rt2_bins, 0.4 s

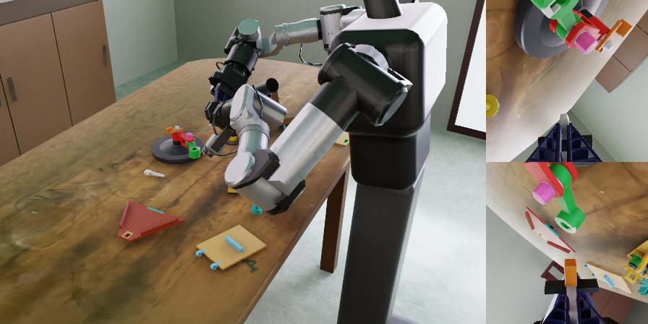R 461 -20 149, 2 83 -55, -67 -40 -62, 7. L 454 16 132, 74 -39 -55, 67 38 64, 7. Camera -241 1130 788, 40 -76 -51, -88 -47 0

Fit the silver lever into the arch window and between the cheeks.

0 128 128 128 128 128 128 255 128 128 128 128 128 128 202
